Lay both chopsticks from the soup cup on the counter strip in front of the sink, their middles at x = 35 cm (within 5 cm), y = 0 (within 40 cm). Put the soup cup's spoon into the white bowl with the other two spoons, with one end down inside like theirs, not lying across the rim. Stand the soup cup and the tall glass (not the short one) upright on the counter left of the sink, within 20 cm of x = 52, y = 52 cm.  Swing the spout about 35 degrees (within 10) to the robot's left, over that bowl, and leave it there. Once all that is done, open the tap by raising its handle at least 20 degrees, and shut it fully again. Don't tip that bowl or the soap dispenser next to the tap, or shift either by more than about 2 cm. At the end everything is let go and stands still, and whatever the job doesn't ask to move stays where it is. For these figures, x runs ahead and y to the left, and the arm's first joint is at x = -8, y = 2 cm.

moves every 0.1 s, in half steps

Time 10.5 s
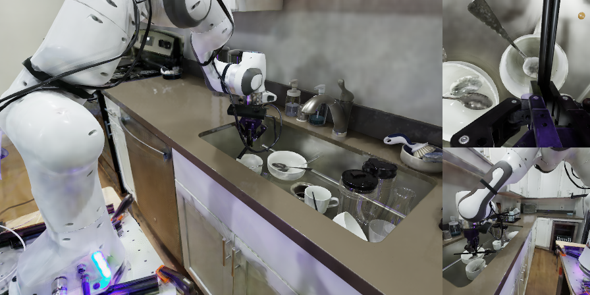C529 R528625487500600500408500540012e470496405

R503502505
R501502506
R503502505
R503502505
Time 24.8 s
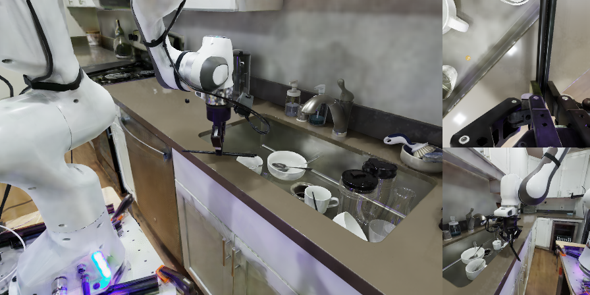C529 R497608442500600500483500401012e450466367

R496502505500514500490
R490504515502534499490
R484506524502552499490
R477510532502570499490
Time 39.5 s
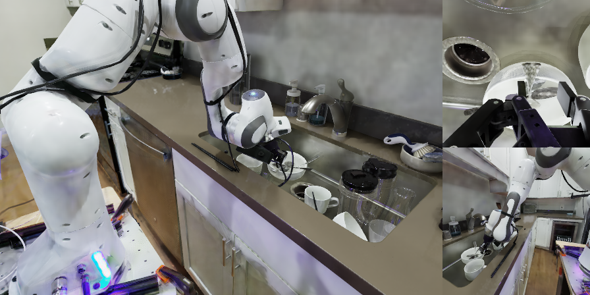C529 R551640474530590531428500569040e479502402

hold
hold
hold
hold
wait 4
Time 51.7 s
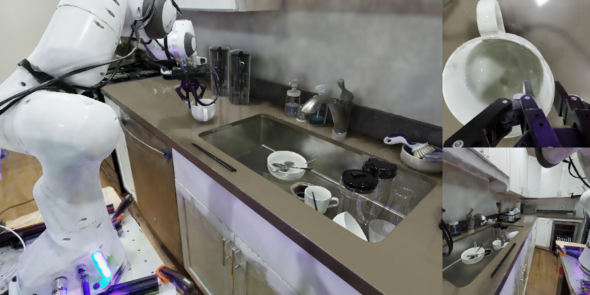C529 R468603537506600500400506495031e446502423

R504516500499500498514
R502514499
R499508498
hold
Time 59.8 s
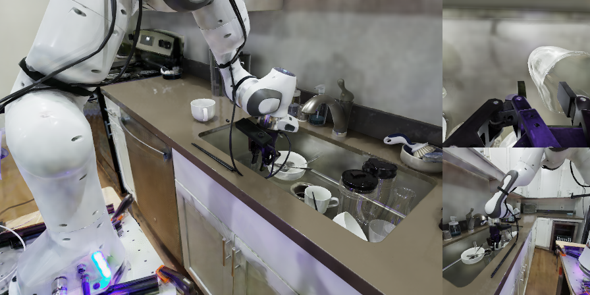C529 R532632457484598510441482579040e475489392

R492576519
R497566518
R499554517
R502536515
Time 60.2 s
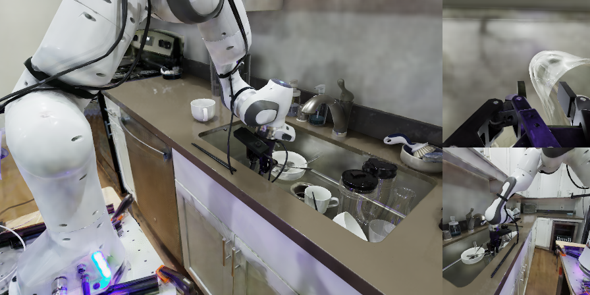C529 R530640457483598510441482579040e478493395

R504524514
R503516512
R503514512
R502514511503498501460
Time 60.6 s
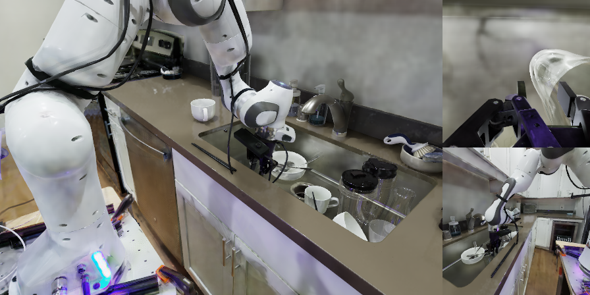C529 R531640458484598510441482579039e478494395

R501516509501498502460
R500514507501498502463
R500512504500500500474
R503508501500500500484
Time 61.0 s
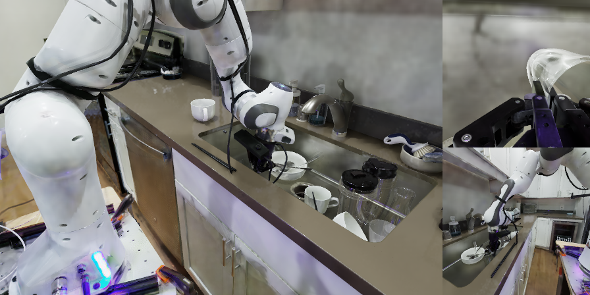C529 R530642459483598512441480578006e479496396

R503502498499500498494
R502502496499500498494
R501502495499500498494
R501502495
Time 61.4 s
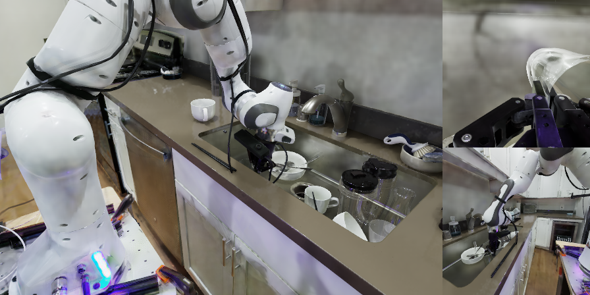C529 R531642460483598511441481578006e478496397

R501502495
R500502496
R500502496
R498490497
R498476497
R498452497
R498428497
R495396499
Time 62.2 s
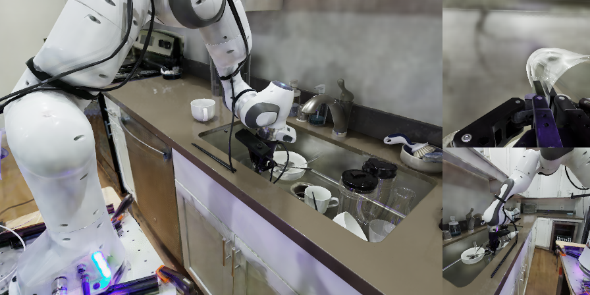C529 R532640460484598512441481579006e478495396

R489370497
R482376494
R479392489
R477424486496502505494
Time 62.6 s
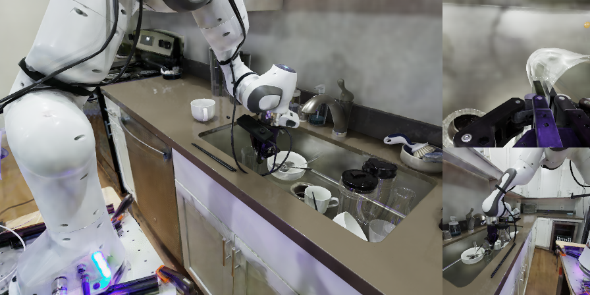C529 R533627461485598513440481578006e474489393

R477450486496502505494
R478466487496502505494
R479472489496502505494
R482470490
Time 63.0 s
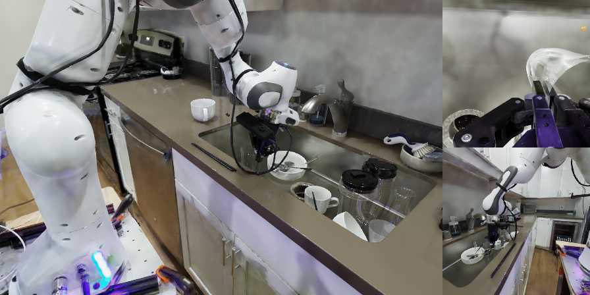C529 R532626460484598512440481578006e473487392

R484468493
R487468494
R491474493
R492486495
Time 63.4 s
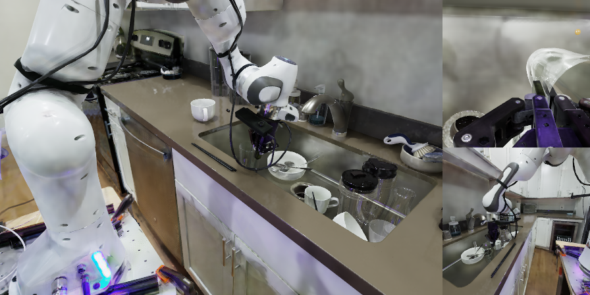C529 R531622459483598511441480578006e471485391

R496496498
R497504499
R501506502
R502506503
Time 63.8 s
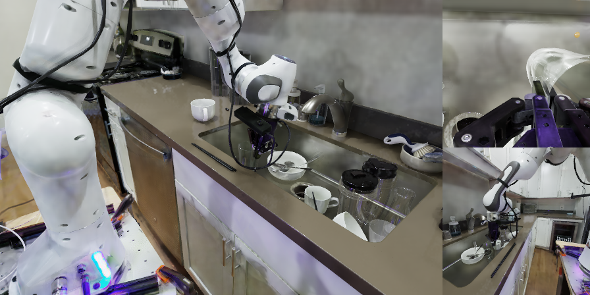C529 R530622458483598511441481578006e471484391

R503504505
R503504505
R505504504
R507504503
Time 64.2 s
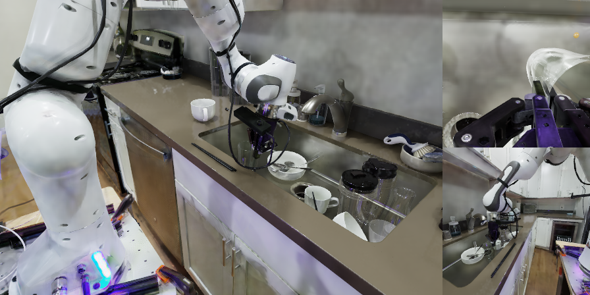C529 R530622459482598511441481578006e471484391

R507504503
R507504503
R505504504
R505504504
R505504504
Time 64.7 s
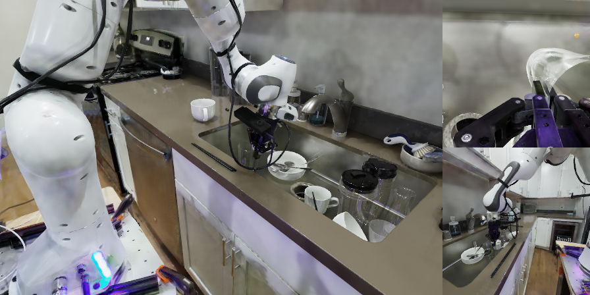C529 R530622458482598511441481578006e471484391

R506502506
R506502506
R505500504
hold
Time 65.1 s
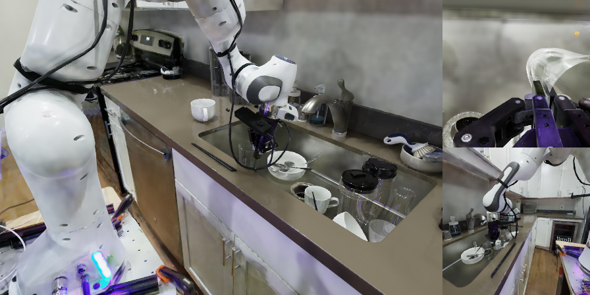C529 R531622459482598511441481578006e471485391

hold
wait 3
R500486500
R499472498
R492432502
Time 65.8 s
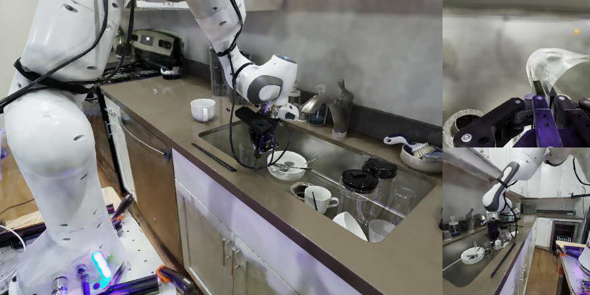C529 R532621460483598511441481578006e470484390

R484394505499500498494
R462362514
R440344524
R408360541500500500494
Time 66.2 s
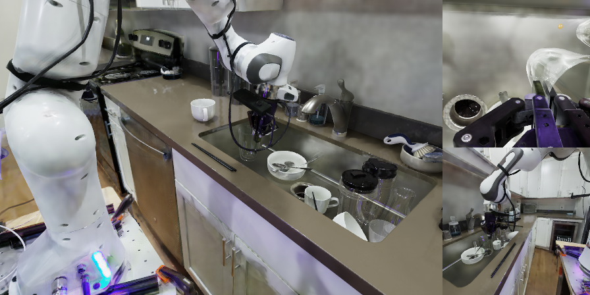C529 R530605464485598513440481578006e465479387

R385382553
R359422564499502498494
R341450570
R334470574
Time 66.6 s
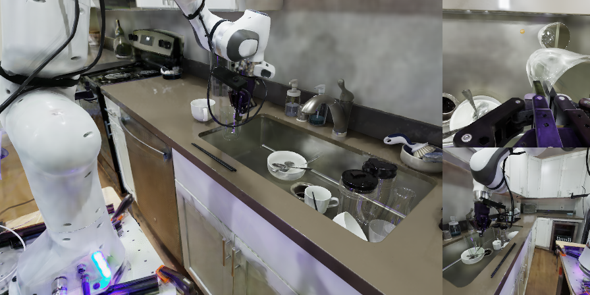C529 R511592478485598513440481578006e455473386

R337478577499502498494
R346480581
R351478583501502495494
R357478581501502495494
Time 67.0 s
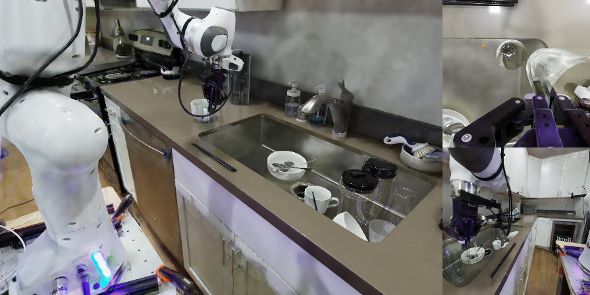C529 R487590493486598513440481577006e449472389

R362476581501502495494
R385480572
R405486564
R440508548
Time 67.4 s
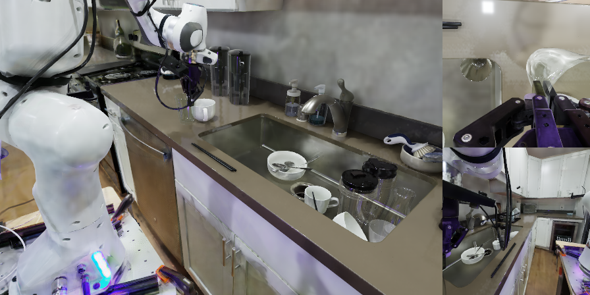C529 R468588504488598514439482577006e444473392

R465530535
R487542522
R498544513
R502536508
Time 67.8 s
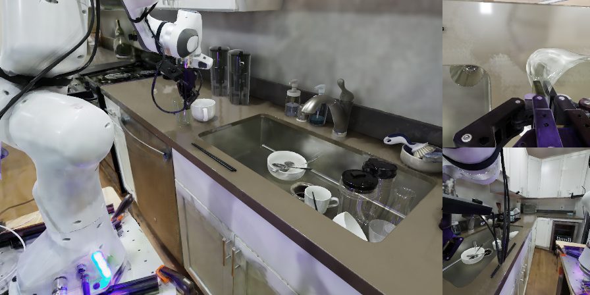C529 R465593507488598514439482577006e445474395

R501526506
R501514506
R500504504
R501504502
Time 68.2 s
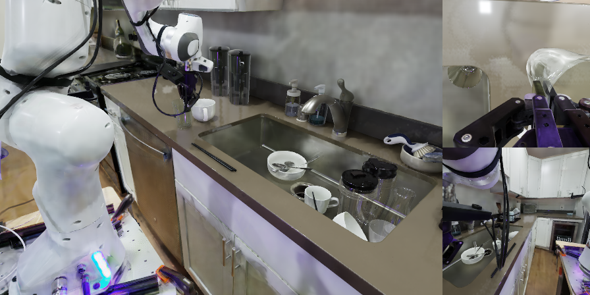C529 R465595507488598514440482578006e445475396

R501504502
R501504502501502497534
R501504502501502497534
R498504501499502498532
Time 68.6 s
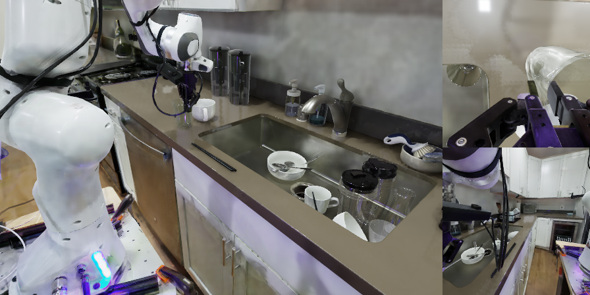C529 R465595508489598515440481578023e445475396

R498506497497500499521
R500506496497500499512
R500506496
R500504496
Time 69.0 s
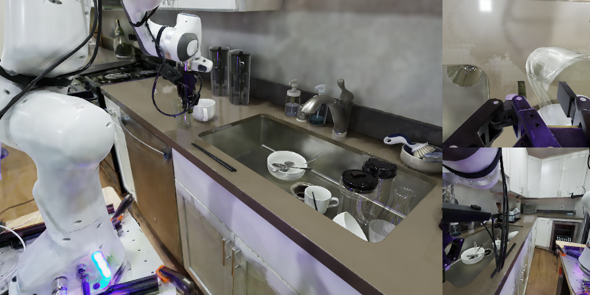C529 R465595508489598514440482578040e445476397

R500502496
hold
hold
hold
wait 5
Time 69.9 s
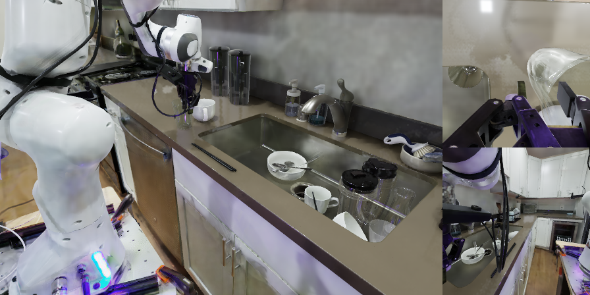C529 R465596507489598514440482578040e445475397

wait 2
R502486499
R502474496
R505444492
R509416488
R514406485503500498500
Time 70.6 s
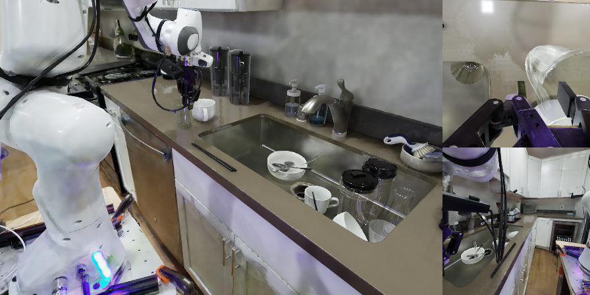C529 R466589508489599513440483578040e444474395

R520408483502502496500
R550424470505504490506
R577438461505504485506
R617456446508506481512
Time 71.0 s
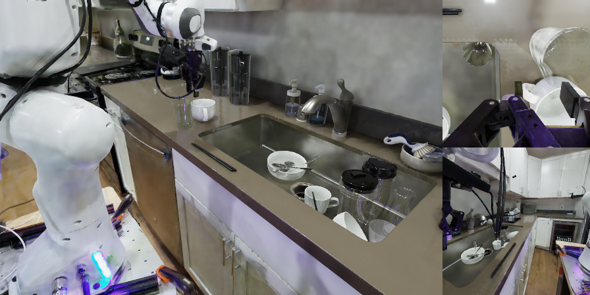C529 R474577506495599516440484579047e442471389

R641470432508506479508
R656478425509506476513
R658482426512502474507
R655482428514500473513
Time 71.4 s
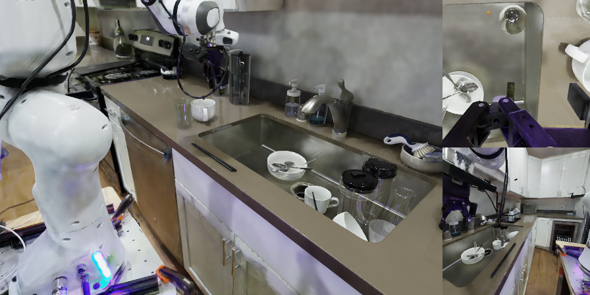C529 R499573496507598518443489582063e444469384

R651482430514500473508
R650482431511500472508
R651480433511500472500
R650480435511500472500
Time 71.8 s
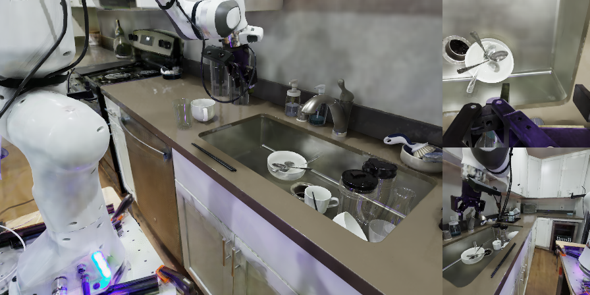C529 R524570487521595522445493583072e446468381

R651480437511498472500
R651482437511498472500
R653486440510498473500
R654490445510498473500
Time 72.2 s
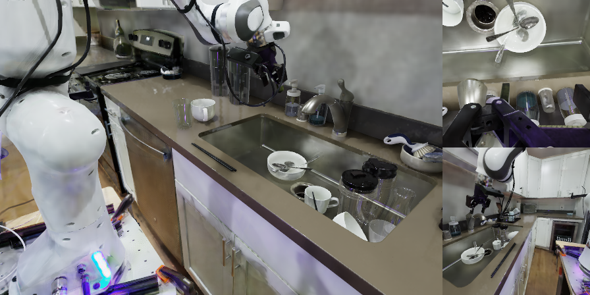C529 R548566476534590525447496585072e450469379

R652490450510498473500
R636492462506498475500
R621492472505498478500
R591496488504496484500
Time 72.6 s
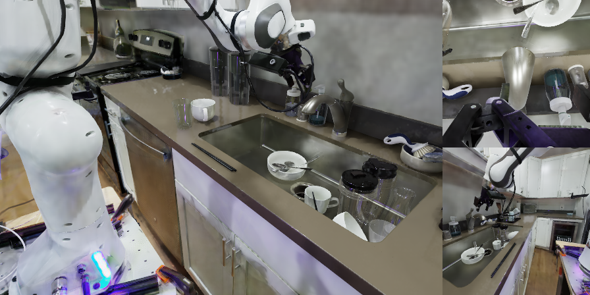C529 R567564467544586527449499586072e455470379

R566498497503496486500
R540500504504494491500
R524500509502494492500
R514500508501494495500
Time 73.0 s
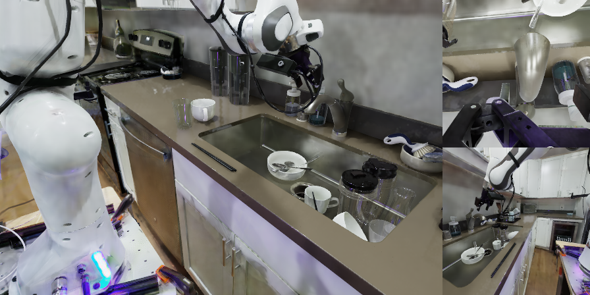C529 R572564467546584527450500586072e457472380

R511500507501494495500
R510502505501494495500
R510502505501494495500
R509504504501494497500
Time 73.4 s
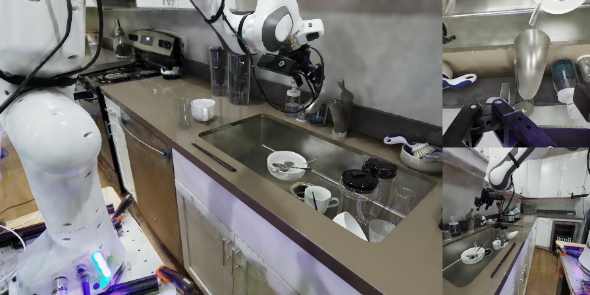C529 R573563467547583528448500586072e457472381

R505504501
R504502502
R500500504
R497498507
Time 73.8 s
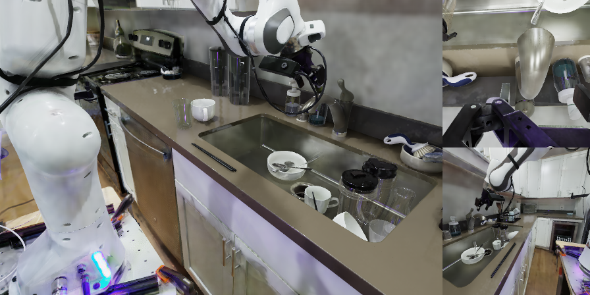C529 R574564467548583529447501585072e458472381

R496498505
hold
hold
hold
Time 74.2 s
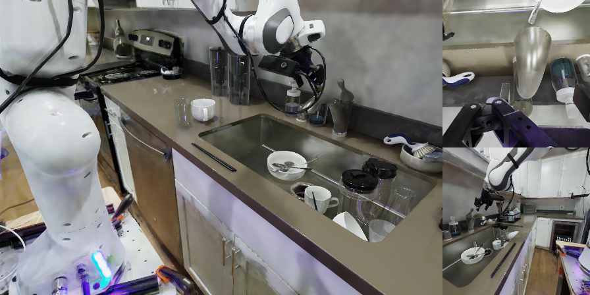C529 R574564468547583529447500585072e458473381

hold
R505512501
R513524506
R531554516
R549578527502498499500
R555586530
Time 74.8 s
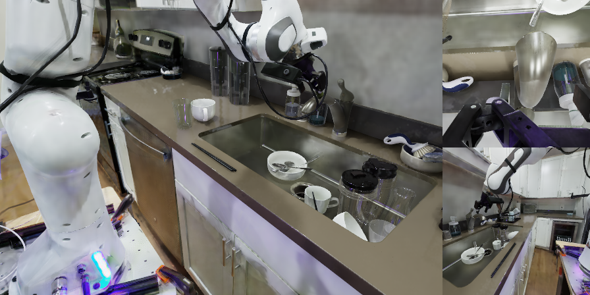C529 R577570469547583529447500585072e462476384

R556584531501496497500
R539560535501506497500
R522534540501514497500
R503512547501526497500
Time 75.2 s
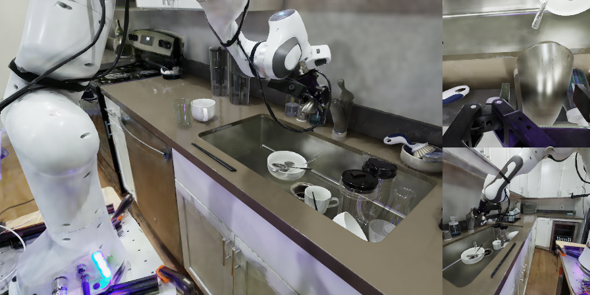C529 R582581473547583529449500586072e468482390

R492498552501534497500
R481494561499546498500
R477496567497554499500
R483496576496562498500
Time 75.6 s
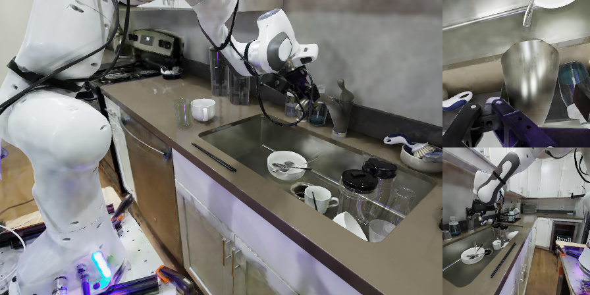C529 R578581482551584519467498594072e463486400

R488496582495566496500
R501496579496564493500
R510494575496562493500
R516496558496552493500
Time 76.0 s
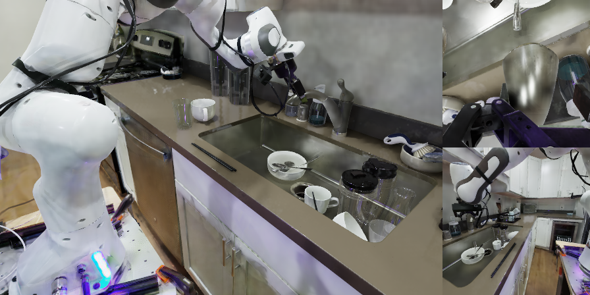C529 R575581493553585503496499600072e459494411

R516496546498540492500
R515496528498526492500
R514494515498518492500
R509490504499512494500
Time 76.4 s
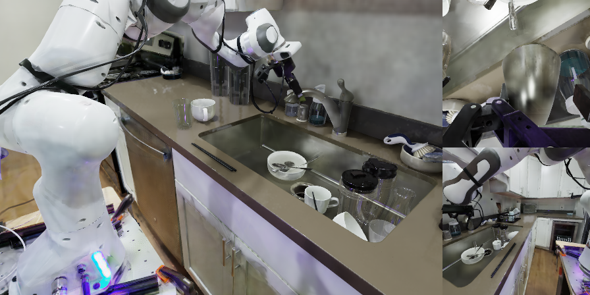C529 R577582498554584497506500600072e460501416

R506488499499510494500
R502488499498508497500
R501488497498508497500
R499490498498506497500
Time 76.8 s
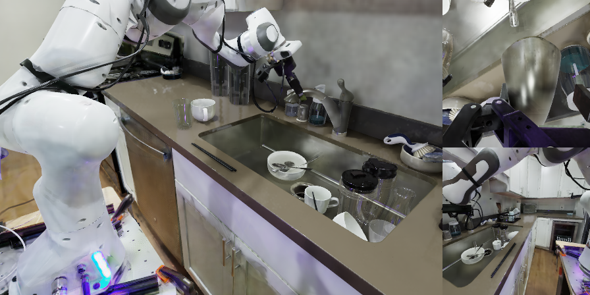C529 R578581498555583495509500600072e460502417

R497494499
hold
hold
hold
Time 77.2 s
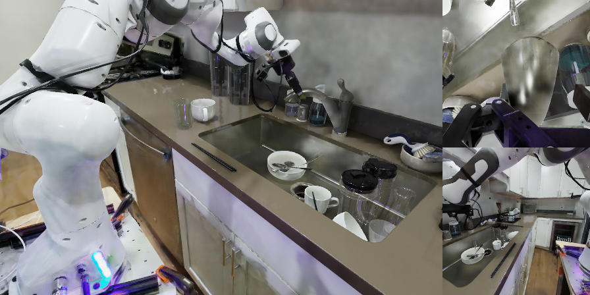C529 R577580498556583494510500599072e459502417

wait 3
R493488497
R485476495
R468452489
R451428481
R446426469509506504500
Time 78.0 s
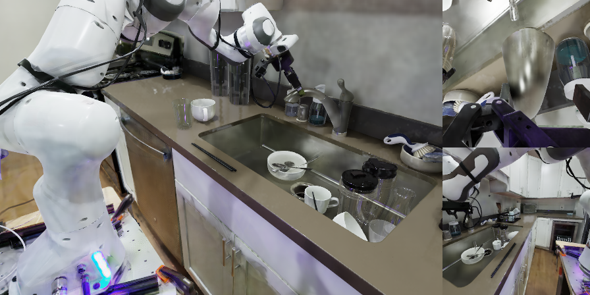C529 R576575499557582494510500599072e458500417

R448434457517512509500
R464448436534524514488
R476458421549532519488
R495462419565540522482
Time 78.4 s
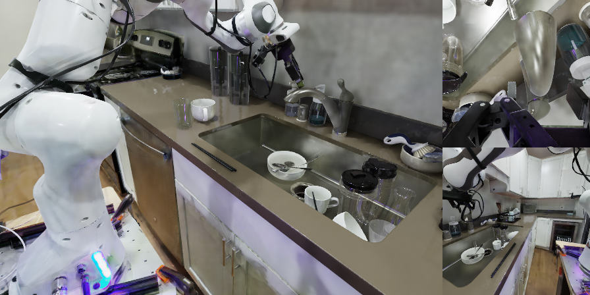C529 R574565492554584499524485596059e455491410

R508460420573544524491
R523458430579546515490
R531456444581546507500
R537458461581546498500
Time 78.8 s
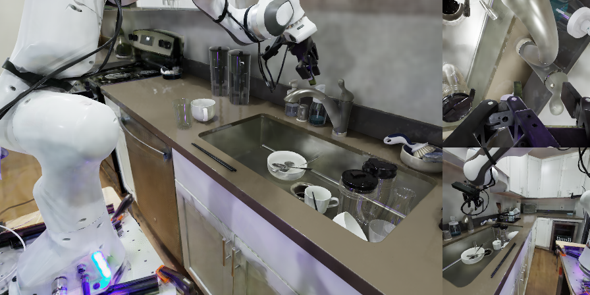C529 R583558482552583518547454576048e457483401

R542460472580544494500
R540464485570540493500
R539468488560534492500
R528474492545526494500
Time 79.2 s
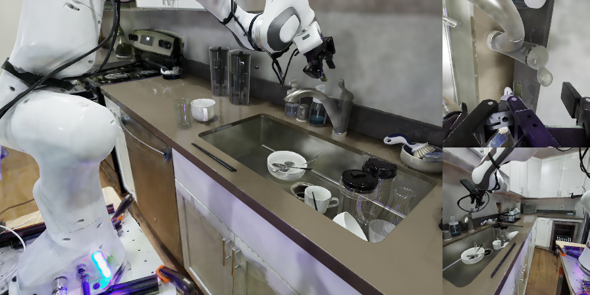C529 R592554479561572532557432546048e458482399

R521480497535518495500
R509488499522510498500
R503492501515506498500
R500494500511502498500
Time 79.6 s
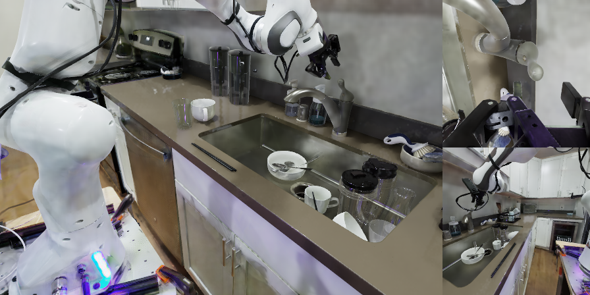C529 R594552479564569535559427536048e459482398

R498496501508502498500
R497498499508500498500
R497498499506500499500
R496500498
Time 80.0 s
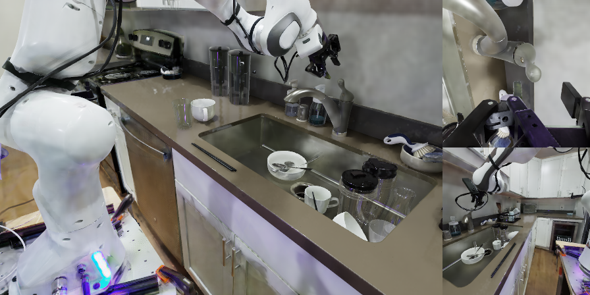C529 R594552479564567536558426534048e460482398

R495498496
R496496498
R495496499
R495496499
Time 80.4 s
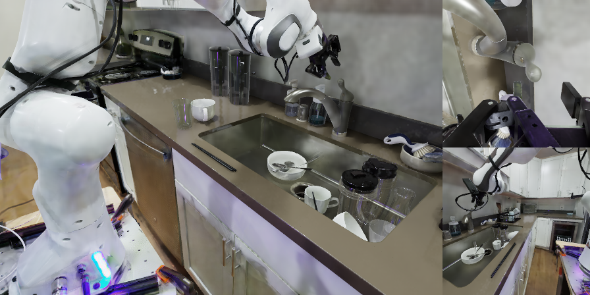C529 R594552479565567536558426533048e460482398

R493496497
R495496496
R496498498
hold
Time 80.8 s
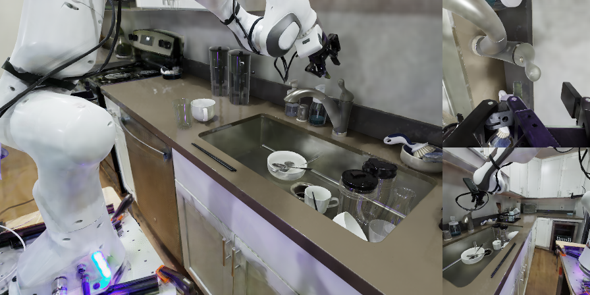C529 R594551479565567537558426533048e460482397

hold
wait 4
R509508504
R517516509
R533530515
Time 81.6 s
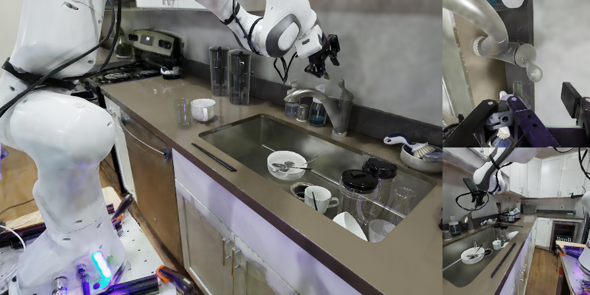C529 R593552479564567537558426533048e460482397

R548542522
R564550532
R574556537
R576550541
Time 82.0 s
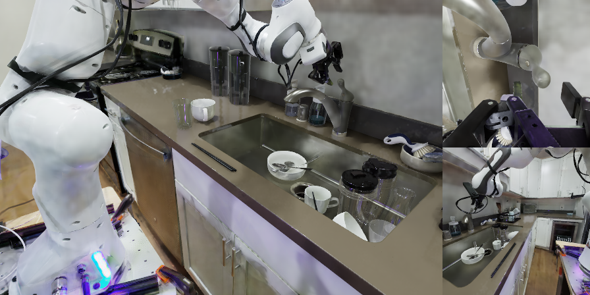C529 R598558481563568537559427534048e465487400

R574544542
R568522539
R560502538
R555488537
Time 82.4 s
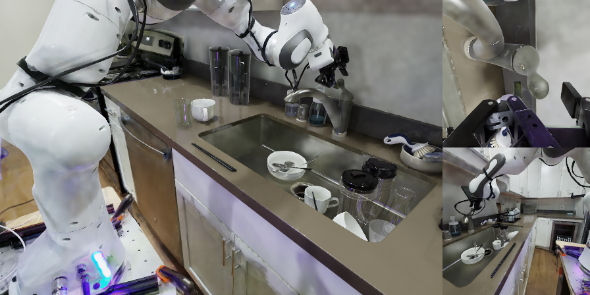C529 R605561484564567537558426534048e470493403

R552484536
R552486536
R554490535
R557490536
